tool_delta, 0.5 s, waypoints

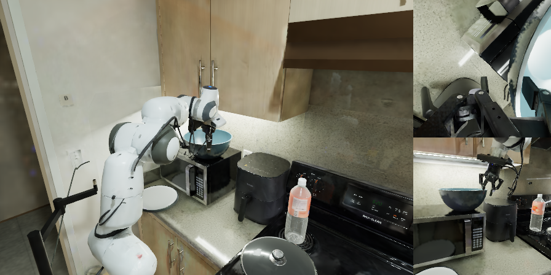R 11 465 1141, -1 97 25, -1 -25 97, 45. Camera 858, 0 33 94, 100 0 0

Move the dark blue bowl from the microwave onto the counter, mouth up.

R498507504499499499460
